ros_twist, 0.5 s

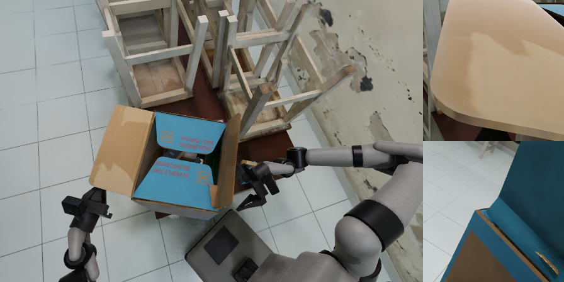R 329 -55 424, 13 99 -7, 90 -8 43, 89. L 610 188 421, 54 -84 -9, -84 -54 2, 0. Base. Camera 345 99 1068, 22 -32 -92, -69 -72 9

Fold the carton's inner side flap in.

right_twist: {linear: {x: 0.004, y: -0.001, z: 0.003}, angular: {x: -0.23, y: 0.09, z: -0.03}}
right_gripper: {position: 0.090}
left_twist: {linear: {x: 0.000, y: 0.000, z: 0.000}, angular: {x: 0.00, y: 0.00, z: 0.00}}
left_gripper: {position: 0.000}
cmd_vel: {linear: {x: 0.000, y: 0.000}, angular: {z: 0.000}}
